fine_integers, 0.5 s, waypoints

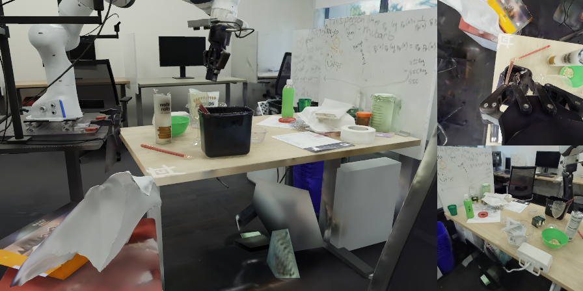R 599 -380 281, -22 -8 -97, -41 91 2, 33. Camera 451 -1581 382, 14 95 -27, 99 -14 0
59942,-38006,28147,6054,-28453,494,3274

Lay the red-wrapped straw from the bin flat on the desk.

57459,-42472,23907,3998,-28486,459,3203
